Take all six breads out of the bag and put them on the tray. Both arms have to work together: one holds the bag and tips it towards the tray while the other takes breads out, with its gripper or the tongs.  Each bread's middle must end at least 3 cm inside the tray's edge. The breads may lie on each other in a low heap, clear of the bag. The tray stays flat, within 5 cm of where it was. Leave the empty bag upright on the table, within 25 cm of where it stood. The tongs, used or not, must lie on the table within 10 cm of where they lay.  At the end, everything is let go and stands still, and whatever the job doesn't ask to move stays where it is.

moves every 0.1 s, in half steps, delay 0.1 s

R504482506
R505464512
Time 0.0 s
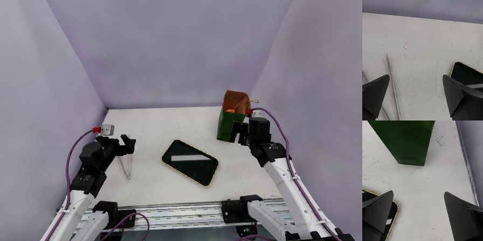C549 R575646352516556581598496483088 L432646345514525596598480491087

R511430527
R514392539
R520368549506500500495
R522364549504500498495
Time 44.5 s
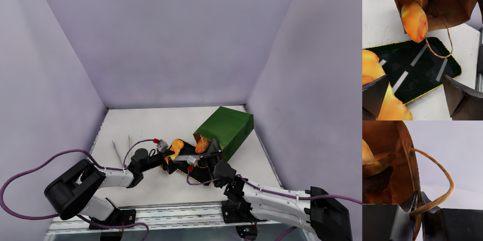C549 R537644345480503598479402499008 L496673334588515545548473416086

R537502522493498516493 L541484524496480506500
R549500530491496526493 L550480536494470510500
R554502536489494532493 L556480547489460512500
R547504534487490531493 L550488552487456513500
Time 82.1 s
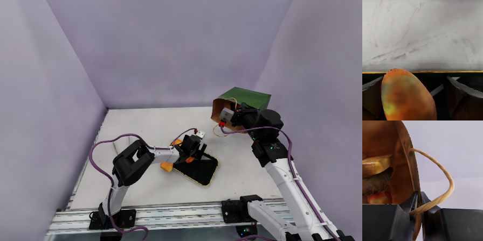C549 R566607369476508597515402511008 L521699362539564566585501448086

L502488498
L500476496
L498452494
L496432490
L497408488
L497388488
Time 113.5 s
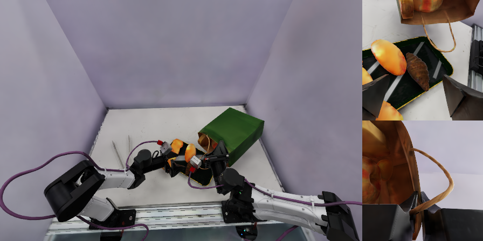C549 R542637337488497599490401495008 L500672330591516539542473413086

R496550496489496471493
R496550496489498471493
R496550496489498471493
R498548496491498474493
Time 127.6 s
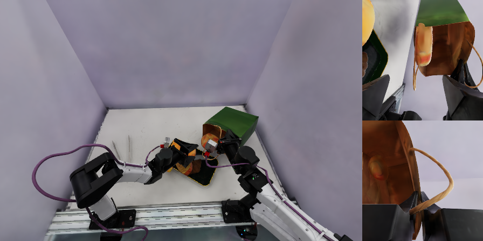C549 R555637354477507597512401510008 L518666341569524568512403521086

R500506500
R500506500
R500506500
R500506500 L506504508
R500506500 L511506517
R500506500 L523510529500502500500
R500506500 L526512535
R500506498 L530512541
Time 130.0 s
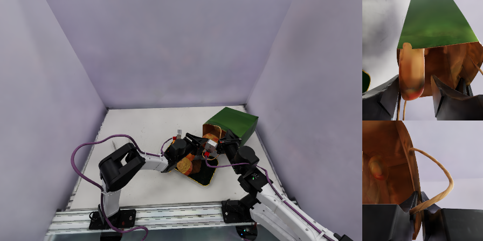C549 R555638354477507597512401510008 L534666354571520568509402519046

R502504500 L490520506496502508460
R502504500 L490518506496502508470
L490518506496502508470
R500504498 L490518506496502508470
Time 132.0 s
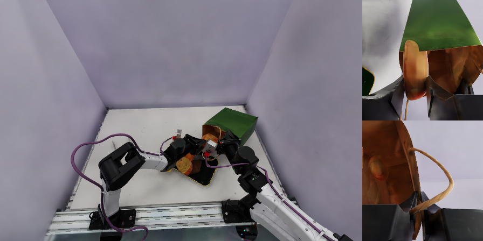C549 R554638353476508597512401511008 L534668354572522566511403520031

L496510502
L496510502
L496510502
L496510502
L496510502
L498508502
L496508502
L498508502
L498508502
L496500504
L494494508
R502496502 L490492506
R504496504 L488488501
R508494508 L480482495
R513494513 L474476491
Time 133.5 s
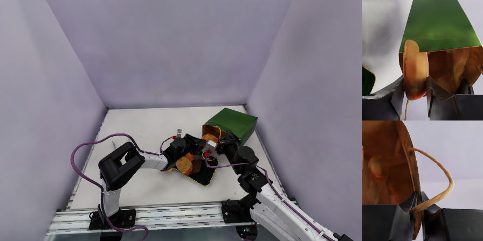C549 R554639354476508597511401511008 L534668355572523565512403521031

R517490519 L469468485
R521488521 L463464478
R523486525 L457462474
R525482527 L455458472
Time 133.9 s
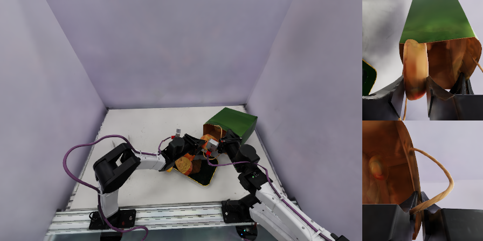C549 R556639356476509597512401512008 L532666352572525564515403522031

R525478529 L447454474504496496490
R521470531506496500493 L443454473504496496490
R513462533508492500493 L431462481506496500490
R511460533508492500493 L422472489508496504490
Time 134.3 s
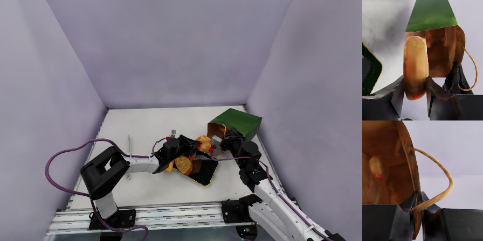C549 R563641360480511597512402514008 L524664349571528565517404523031

R505460528508492500493 L414490500508498508490
R503460524508492500493 L412506508507498512490
R499464518508492500493 L428510505507502512490
R499466518508492500493 L434512503508504510490
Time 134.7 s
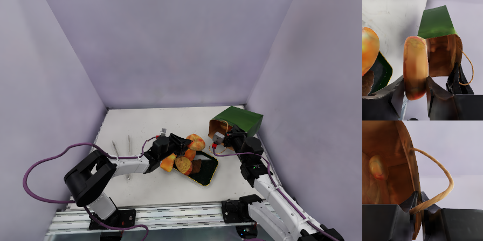C549 R565640363479511597512402514008 L511665353565532569522405523031

R499470516508494500493 L444510499508506508490
R499470514506494500493 L454502496508506506490
R499468512508496500493 L464506494510506504490
R499468512508496498493 L478504489510508500490
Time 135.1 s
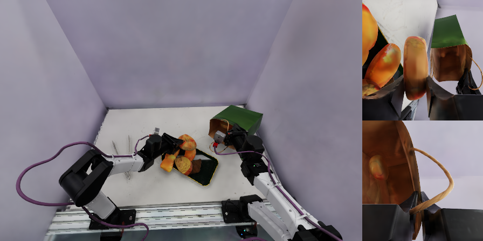C549 R566640365478511597513402514008 L501671356561537570530407523031

R497470512506496498493 L485504487510508498490
R498472510506496498493 L492502490510506494490
R498472508506496500493 L500498492510506492490
R498474506506496500493 L504502492508504490490
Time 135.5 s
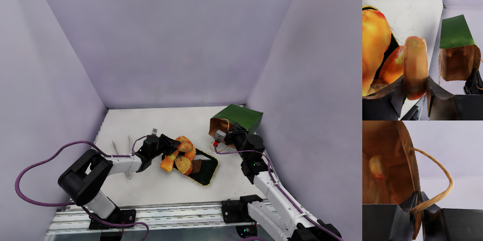C549 R566639366478510597512402513008 L497674356561539569533408523031

R498474506506496500493 L504504492508504492490
R496476506 L504498492508504490490
R496476506 L504496492508504490490
R496476506 L504496492508504490490
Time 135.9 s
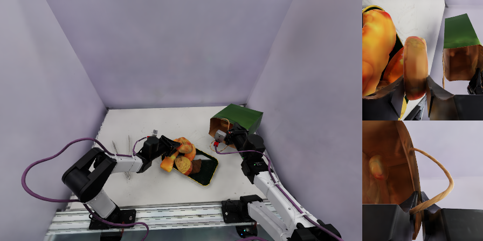C549 R566639366478510597513402513008 L497677355561539569534409522031

R496476506 L504496492508502490490
R496478506 L504494492508502492520
R498480504 L504490492506502492520
R498482504 L504490490506502492519
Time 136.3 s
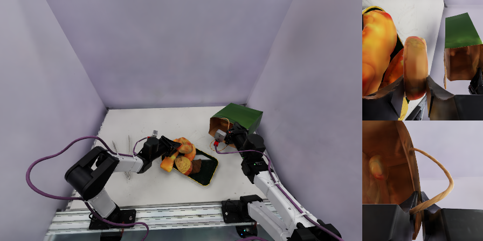C549 R566638366477509597513402512008 L497678356562538569533408521039

R498484504 L504490490506502492500
R498484504 L504490490506502492500
R498484504 L502492490504502494500
R500484504 L503494488504502494500
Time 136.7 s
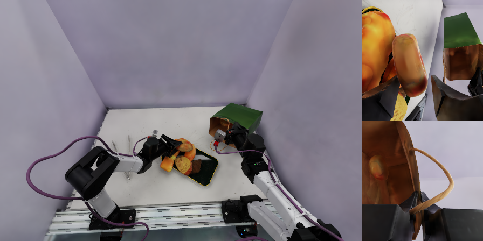C549 R566638366477509597513402512008 L497677356562537569532408520050

R500484504 L503494488504502494500
R498484504 L503494488504502494500
R498484504 L503494488504502494500
R498484504 L503494488504502494500
R498484504 L503494488504502494500
R498484504 L504494490504502494500
R498484502 L504488496504502494500
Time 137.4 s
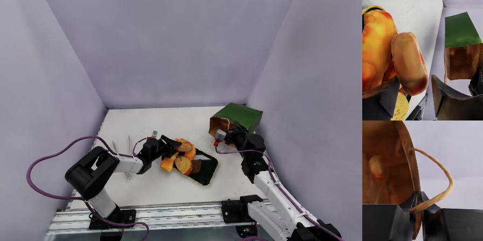C549 R566637366477509597513401512008 L497678355562537569532407520050

R500488502 L504488500502502494500
R500494500 L504490500
L506494496
L506494498
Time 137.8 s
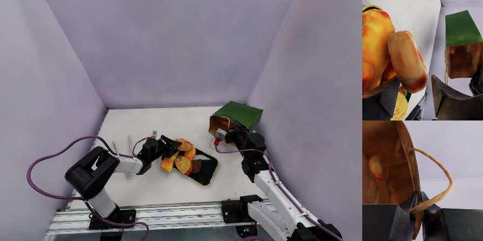C549 R566636367476507597513401510008 L497677355563535569531407519050

L504494498
L504494498
L504494498
L504494498
L504494498
L504494498
L504494498
L504494498
L504496498
L502496500
hold
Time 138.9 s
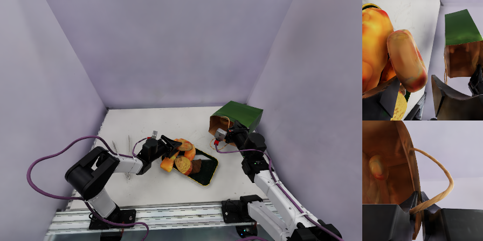C549 R566636367476507597512401510008 L497677355564534569530407519050

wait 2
L496496496
L490494490
L483490479
L475484473
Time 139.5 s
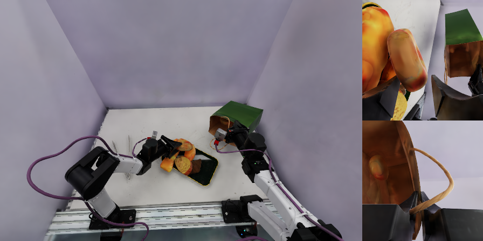C549 R566636367476507597512401510008 L497678354564535569531407519050

L469464467
L465454466
L465456468
L465464468
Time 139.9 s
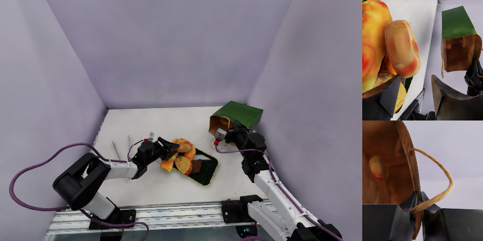C549 R566636367476507597512401510008 L494672349565532569528406517050

L471478475496498506500
L475488477492498508500
R492504492500502498493 L483502483492498508500
R487506485500502494493 L484514489492498508500
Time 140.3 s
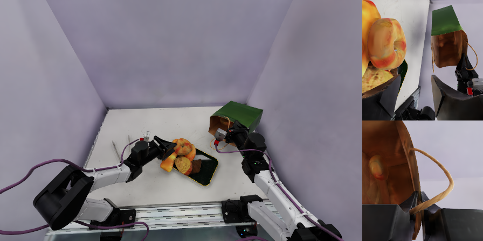C549 R566636367476507597512401511008 L491665346565529570527405515050

R475512471502504490493 L490518490499504512508
R468522461503506486493 L495518486509508516508
R464538448501512482493 L501516478525518523511
R467556442497516478493 L505514472539524528506
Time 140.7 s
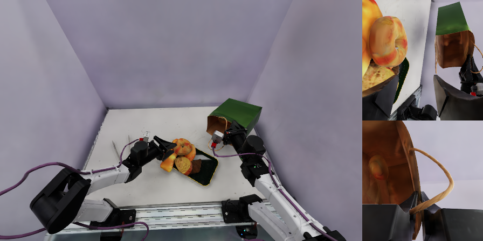C549 R560632362474503596509401505008 L490666345566531569530406514058

R471562439497520476493 L513506469555532532510
R477562439497524474493 L518500467565538535507
R481562439499528472493 L524498463572542537511
R483558441501528472493 L528502459574546539506
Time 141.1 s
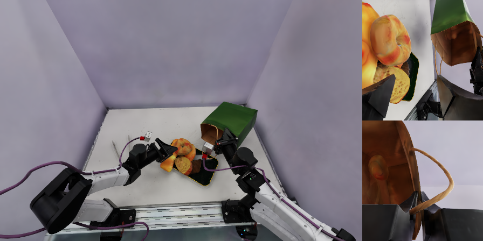C549 R549636352473503596500400503008 L491667341571525566542410489069

R487550441503530472493 L530504457574546539510
R489542441505532474493 L528504457576546539506
R492536446507532476493 L528504457576546539511
R496538450507530478493 L526508455576546541507
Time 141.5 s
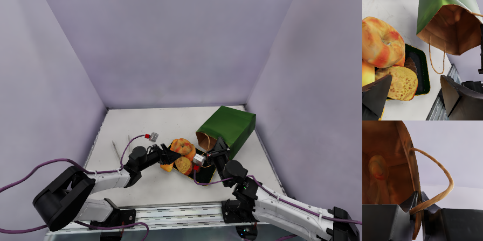C549 R541639342476502597488401499008 L494667336580517557549427453080

R506538458505528480493 L526510457572544539506
R514530465505526486493 L524512459568542537500
R521522477504522492493 L520510465557534531500
R525520487502518494493 L515508473549528526500
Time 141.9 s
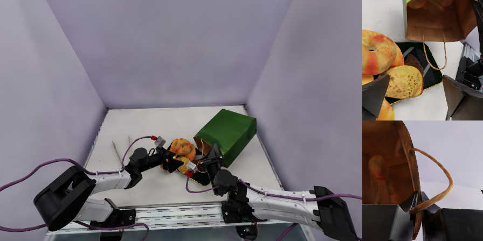C549 R537642337482501598480402497008 L498668331588515545546454424086

R524524493500512492493 L509506480533520518500
R518528495498508490493 L505504486521512513500
R483536467496506490493 L502504490512508509500
R453542442496506490493 L502504492506506506500
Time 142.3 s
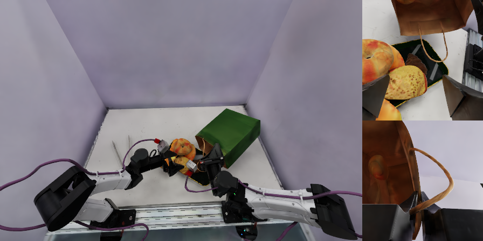C549 R538641336487498599481402496008 L499668329591514539542470414086

R485536471496506490493 L502504492504504504500
R541520522498510490493 L502504492
R574498541500514500493 L502504492
R555502524500506498493 L502504492
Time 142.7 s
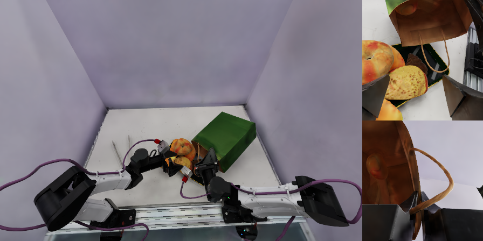C549 R536643334489499599480402497008 L499668329591514539541472413086

R473538475495494482493 L502504492
R422562444491490474493 L502504492
R461556474491494474493 L502504492
R533526522497504486493 L502504494
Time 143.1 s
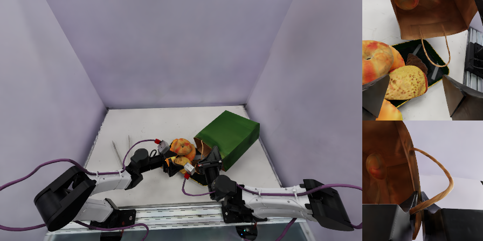C549 R533643331485499599480402496008 L499668329591514538541472413086

R572496541500512500493 L500504496
R551504524498506498493 L498502498
R500536500493492482493 L498502498
R480554497489490473493
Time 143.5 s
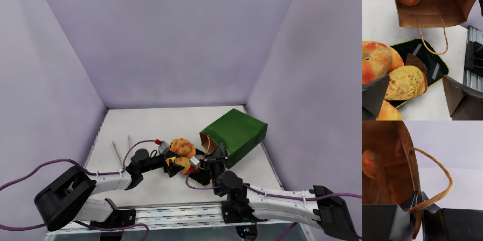C549 R543638336494495600488401494008 L499668328591514538540473412086

R484550497491492478493
R488546497493494482493
R492540496493494484493
R494540496493496486493
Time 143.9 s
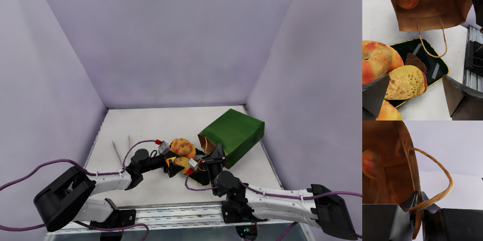C549 R540640336492497600483402496008 L499668328591515538540473412086

R496540496495496486493
R496538496495496486493
R496538496495496488493
R496538496495496488493
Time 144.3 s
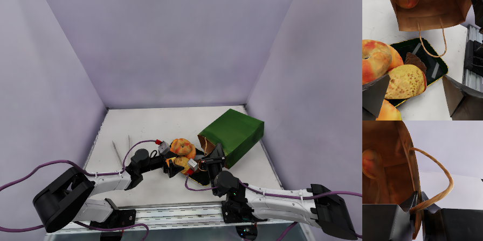C549 R540640336491498600482402496008 L499668328591515537540473413086

R496538496495496488493
R496538496495496488493
R469542471495496488493
R440548443495496488493
R475540473495498488493
R535524520496506492493
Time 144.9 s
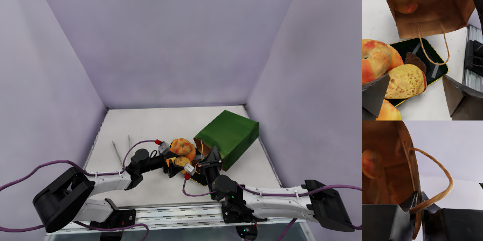C549 R533643331484499599479402496008 L499668328591515537540473413086

R568502539500514500493
R551504524500506500493
R473540477495494486493
R424562447491490476493
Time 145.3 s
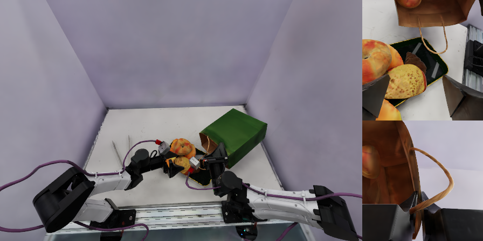C549 R542638335493495600487401495008 L499668328591515537540473413086

R465552476491494478493
R531524519497504488493
R570498539500512502493
R549504524500506500493
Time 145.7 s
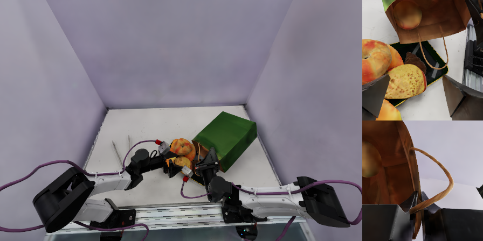C549 R536642334489499599480402497008 L499668328591515537540473413086

R471542477495494484493
R424562447491490476493
R465552476491494478493
R533524520497502488493
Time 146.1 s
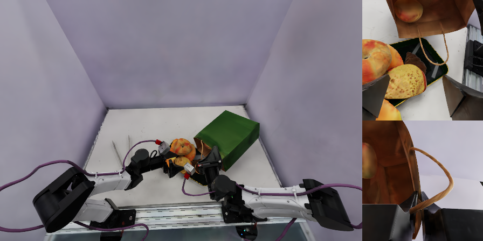C549 R533643331485499599479402496008 L499668328591515537540473413086

R570496539500512502493
R549506522
R498538502493494484493
R480554499489490473493
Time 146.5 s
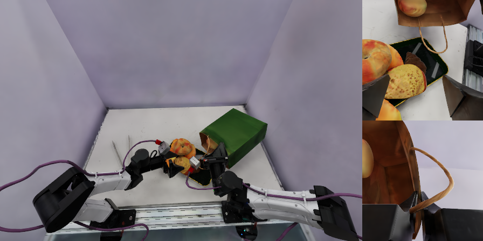C549 R542638335494495600488401494008 L499668328591515537540473413086

R486550497491492478493
R490544496493494482493
R494538496495496486493
R496538496495496486493
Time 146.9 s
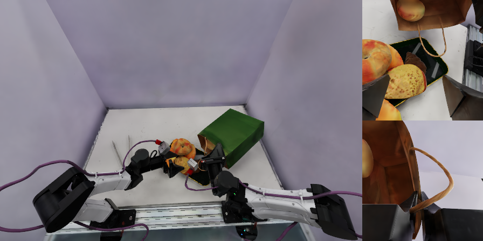C549 R540640336491498600482402496008 L499668328591515537540473413086

R496538496495496486493
R467544471495496488493
R440548443495496488493
R475540473495498488493
R535524520496506490493
R570500539500514500493
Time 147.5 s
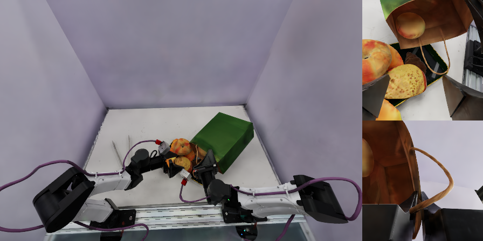C549 R531645331484500599476403496008 L499668328591515538540473413086

R549504524498506500493
R473540477495494486493
R424562447491490476493
R463552476493494480493
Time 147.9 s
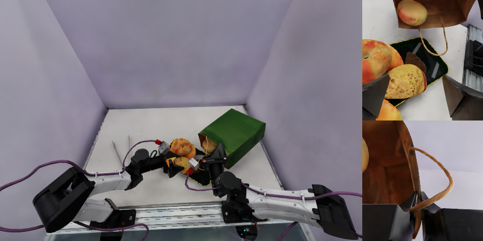C549 R539640334490497599484401495008 L499668328591515538540473413086

R531524519496502490493
R570496539500512502493
R551504522
R502536502493494484493
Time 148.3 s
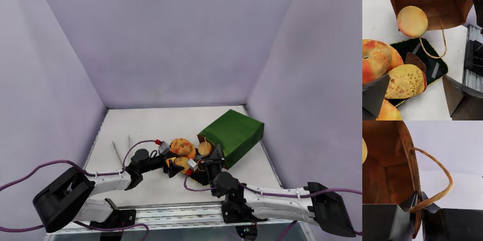C549 R541639335494496600486401495008 L499668328591515538540473413086

R480554499489490473493
R486550497491492476493
R490544498493494482493
R494540496495496486493
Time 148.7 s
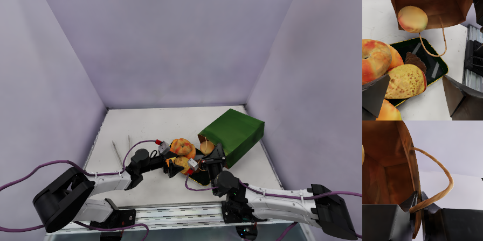C549 R540640336492497600482402496008 L499668328591515538540473413086

R496540496495496486493
R496540496495496486493
R496538496495496486493
R496538496495496488493
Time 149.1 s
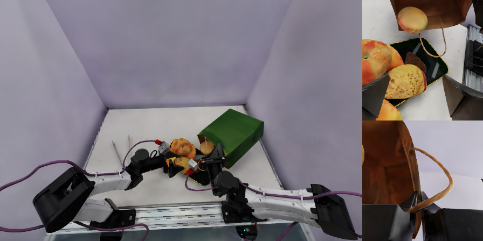C549 R540640336491498600482402496008 L499668328591515538540473413086

R496538496495496488493
R469544469495498488493
R438548443495496488493
R475540473495498488493
R537522522496506490493
R570498541500514500493
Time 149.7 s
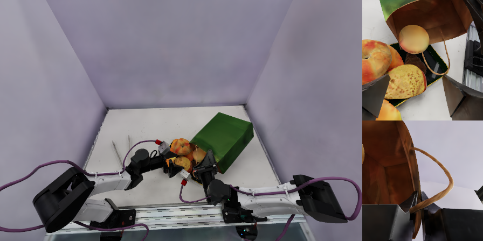C549 R531645331484500599476403496008 L499668328591515538540473413086

R551504524500506500493
R500536502495494486493
R480552499491490476493
R486548497491492478493
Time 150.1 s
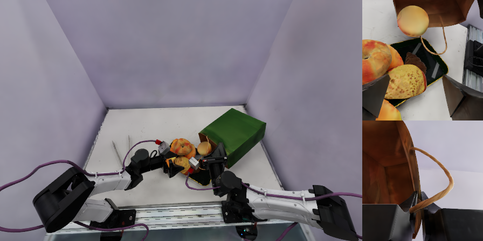C549 R541639336493496600486401495008 L499668328591515538540473413086

R492544496493494480493
R496540496493496484493
R496538496493496486493
R496538496493496486493
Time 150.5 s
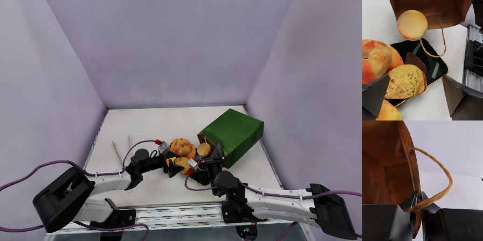C549 R540640336491498600482402496008 L499668328591515538540473413086

R498538496495496486493
R498534496495496488493
R498534494494496490493
R498534494494496490493
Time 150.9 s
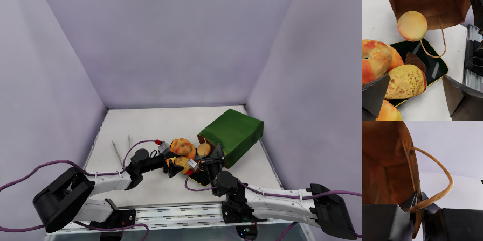C549 R540640336491498600481402496008 L499668328591515538540473413086

R498534496494498490493
R498536496495498488493
R498536496495498488493
R504534502492496492493 L508500506498496502500
R510532508492494496493 L516500511496490502500
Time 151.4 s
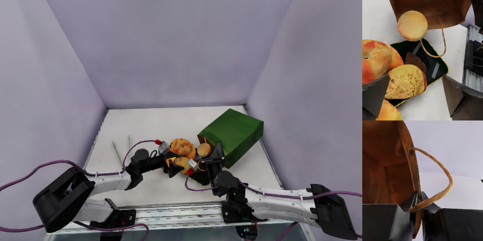C549 R540640336491498600481402496008 L499668328591515538541473413086

R519530519490492502493 L531498521492480502500
R527526527488490507493 L543494532488472503500
R528528537483486513493 L554492546484464503500
R526528543481482515493 L558494557482456505500
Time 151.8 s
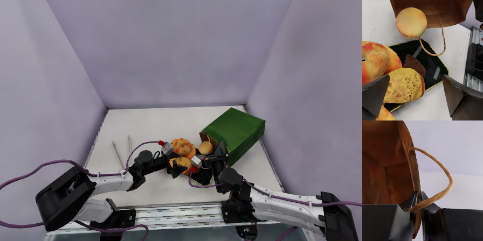C549 R545639339491498600487401497008 L504668328589516543546473415086

R520526545479478519493 L555500561480452505500
R510524542479474519493 L546506556478452507500
R496528534481474517493 L532508549480458505500
R487530525481474515493 L524508543482464505500
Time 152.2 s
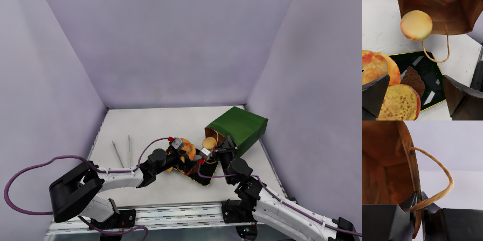C549 R553638346489501599497400501008 L513666334580520556560470426086

R483528521483478513493 L520510537486468505500
R487522517485482513493 L521510533486474503500
R493516516489486514493 L519508527488478503500
R493516512489488512493 L515506523490482502500
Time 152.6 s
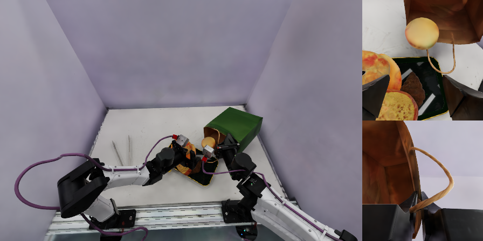C549 R554639350481505598502400506008 L517666338572524565569468435086

R493514512491490512493 L517504521490482502500
R495512512491492512493 L519502519490484502500
R499510514491492512493 L521502521490484502500
R498510510491494512493 L517502517492486502500
